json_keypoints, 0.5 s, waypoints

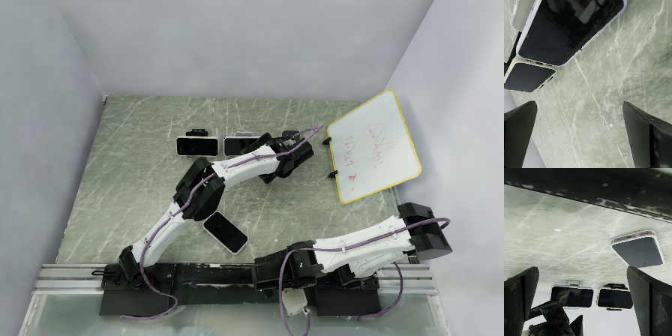R 43 -90 89, 26 8 -96, -33 94 -1, 87. L 364 -24 96, 69 30 -66, -43 -57 -70, 87. Camera -199 26 965, 52 -5 -85, -1 -100 5
{"right": {"points": [11.9, -99.5, 204.5, 60.9, -140.2, 89.5, 25.3, -39.0, 88.5]}, "left": {"points": [281.7, -59.7, 175.4, 341.4, -54.7, 58.5, 387.1, 6.3, 133.3]}}

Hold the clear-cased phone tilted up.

{"right": {"points": [11.8, -99.5, 204.4, 60.8, -140.2, 89.5, 25.2, -39.1, 88.5]}, "left": {"points": [258.3, -34.4, 188.5, 294.4, -34.0, 62.1, 322.0, 54.6, 115.7]}}
